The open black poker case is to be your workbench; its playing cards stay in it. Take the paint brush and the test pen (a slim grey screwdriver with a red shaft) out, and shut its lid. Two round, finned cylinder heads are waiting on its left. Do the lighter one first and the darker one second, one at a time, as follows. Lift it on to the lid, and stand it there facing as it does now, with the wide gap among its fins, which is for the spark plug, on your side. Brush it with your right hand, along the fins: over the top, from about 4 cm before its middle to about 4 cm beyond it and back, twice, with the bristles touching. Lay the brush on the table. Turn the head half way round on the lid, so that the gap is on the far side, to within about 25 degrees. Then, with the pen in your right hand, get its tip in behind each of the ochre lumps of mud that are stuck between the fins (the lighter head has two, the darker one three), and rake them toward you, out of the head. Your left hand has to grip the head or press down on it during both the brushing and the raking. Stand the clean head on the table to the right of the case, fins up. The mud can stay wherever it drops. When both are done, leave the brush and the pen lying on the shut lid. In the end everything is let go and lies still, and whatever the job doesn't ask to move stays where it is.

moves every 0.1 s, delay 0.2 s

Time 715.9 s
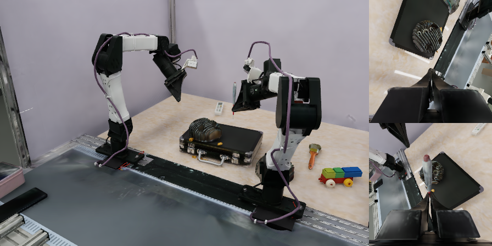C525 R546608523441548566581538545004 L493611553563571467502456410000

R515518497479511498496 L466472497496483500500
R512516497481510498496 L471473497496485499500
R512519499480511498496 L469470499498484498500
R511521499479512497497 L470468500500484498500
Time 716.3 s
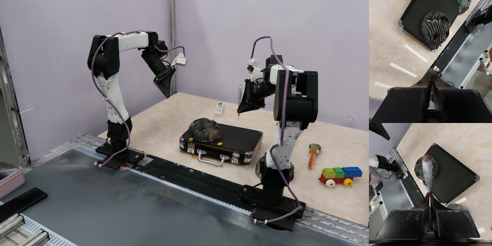C525 R551610523449559563586541530004 L481610558562575478523456413000

R509519500481511498496 L475467501501486496500
R508523500479512497496 L487470496502492494500
R506525499478514496496 L499474490502498493500
R506528501476515495497 L506477488501501492500
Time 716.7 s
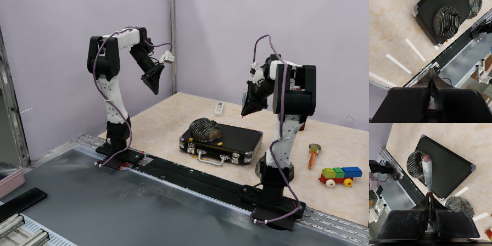C525 R554614524458570557590541515004 L471607561560579488539458418000

R505531500475516494496 L507477490502501491500
R505532500474516493497 L508476490502501491500
R506532499474517492497 L509476491502501490500
R506531499474517491497 L510478491502501490500
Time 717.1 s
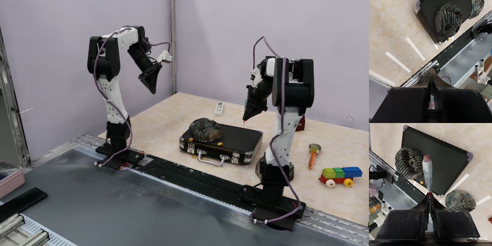C525 R556620525468582548593538497004 L470607561559579487540457419000

R506531498475517490496 L509484492500500491500
R506531497475516489497 L508491494499500493500
R506531496474516488496 L507496497498500495500
R506530494474515488497 L505498500498500497500
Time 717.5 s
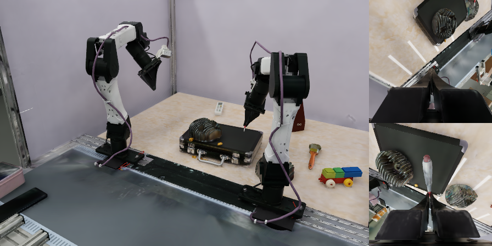C525 R558629527482594530593526475004 L471602559564576490537458417000

R506529493475514489497 L503499501
R504522490481510492497 L502500502
R502520488484507494496 L501501502
R500517487486504496497 L500501502
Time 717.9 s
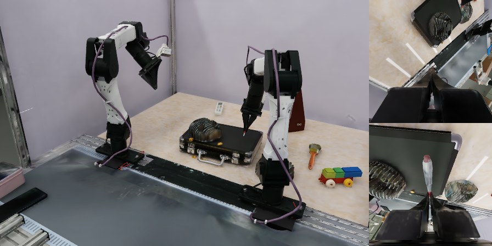C525 R560635529493599515592513462004 L472601558566574489535456417000

R499517489487502497497 L499501502
R498516490489502498496
R498515490489501498497
R498514490489501498497
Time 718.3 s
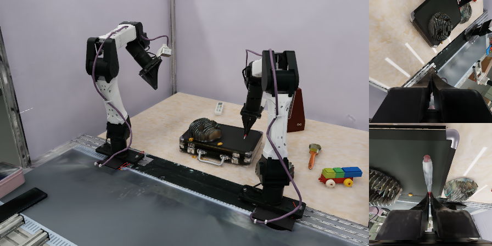C525 R561639528496600506591506458004 L472601558566574488535455418000

R498515490489501498497
R498517490488501498496
R498515489489501498497
R498511490491501498497
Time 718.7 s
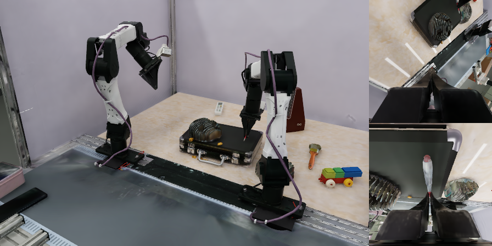C525 R561642529496600502590504458004 L472601558566574488536455418000

R498508490492501498497
R498506490493501498496
R498506490493501498497
R498507490493501498497
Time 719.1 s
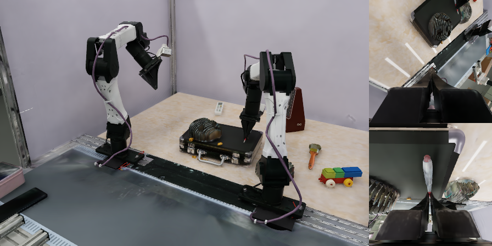C525 R561643529496600500590503457004 L472601558566574488536455418000

R498506490494500499497
R499504493496500499496
R500501496
R500501497
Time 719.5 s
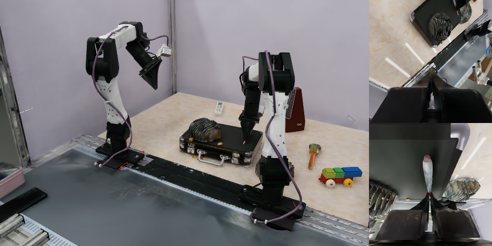C525 R560644527497600495590500457004 L472601558566574488536455418000

hold
hold
R500500499500500500540 L500501501500500500540
R500499499500500500540 L500501501500500500540
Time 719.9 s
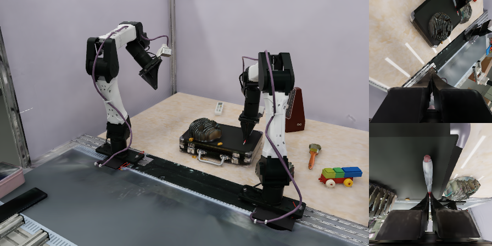C525 R560645526498600494590499457004 L472601558566574488536455418000

R500489499500500500540 L500500500500500500540
R500478499500500500540 L500500500500500500540
R500464500500500500538 L500500500500500500540
R500452502501500500524 L500500500500500500528
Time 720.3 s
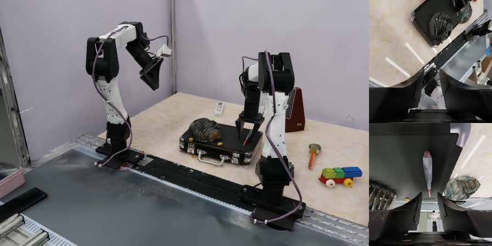C525 R560644526498600492590499457059 L472601558566574488536455418056

R500461500 L500500500500500500507
R500460496
R499458493
R486458501504499500500
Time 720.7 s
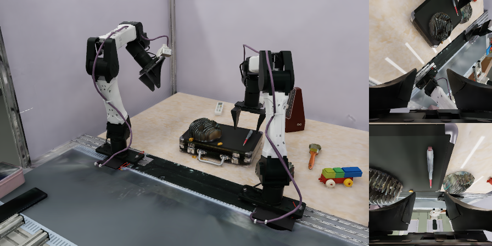C525 R560633528498600494590499457083 L472601558566574488536455418084

R474464509509499499500
R476479504507499499500
R471487507509500499500
R471490514512501498500
